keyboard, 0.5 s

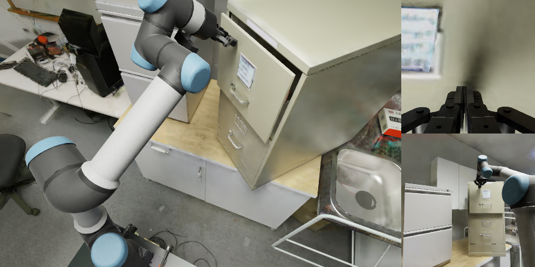R 93 392 639, 70 61 36, -46 0 89, 1. Camera 1105, 0 81 59, 100 1 0

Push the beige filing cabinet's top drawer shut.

> d1 f1 x1
